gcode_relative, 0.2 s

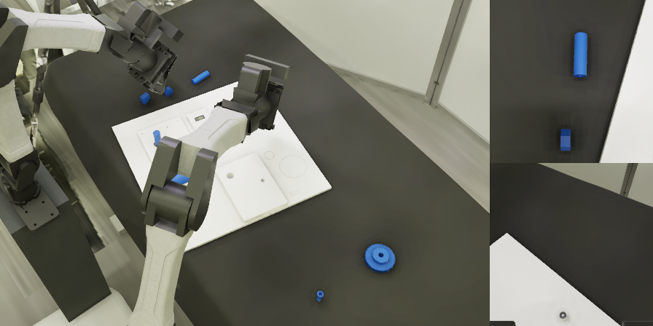R 515 42 79, 71 38 -60, 47 -88 0, 17. L 379 290 59, 53 6 -84, 10 -99 0, 30. Camera -62 -598 1098, 37 45 -81, 78 -63 0

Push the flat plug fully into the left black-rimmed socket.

T1 G91 G1 X-0.2 Y0.0 Z0.4 A0.1 B0.0 C0.1 S0.0
